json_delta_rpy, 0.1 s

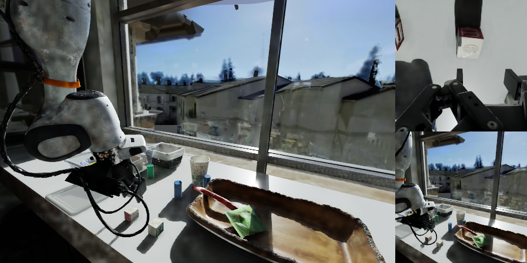R 413 13 58, 35 6 -94, -12 99 2, 56. Camera 89 -414 389, 84 49 -22, 51 -86 2

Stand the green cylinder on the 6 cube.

{"arm": {"position": {"x": 10.9, "y": 6.9, "z": 2.6}, "rotation": {"roll": 0.1, "pitch": -0.1, "yaw": 3.0}}}
